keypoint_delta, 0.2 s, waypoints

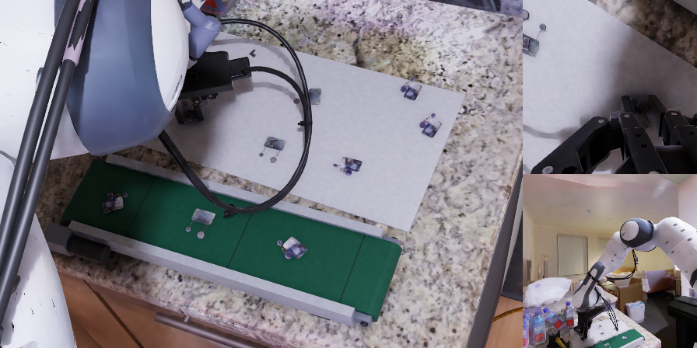R -230 843 627, -1 100 0, -99 -1 -10, 21. Camera 863, -14 84 52, 99 16 0

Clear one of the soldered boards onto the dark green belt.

R493453465481500494522501504
